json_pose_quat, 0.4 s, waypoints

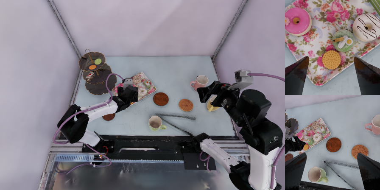R 156 -258 428, 94 20 -26, 12 -94 -31, 84. L 323 127 96, 81 2 -59, -1 -100 -4, 75. Camera -176 9 951, 51 2 -86, 1 -100 -2
{"right": {"position": [0.156, -0.258, 0.428], "rotation": [0.161, -0.794, 0.044, -0.585], "gripper": 0.084}, "left": {"position": [0.323, 0.127, 0.096], "rotation": [0.015, -0.891, 0.011, -0.454], "gripper": 0.075}}

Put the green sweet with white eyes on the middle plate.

{"left": {"position": [0.329, 0.106, 0.063], "rotation": [-0.018, -0.890, 0.046, -0.454]}}
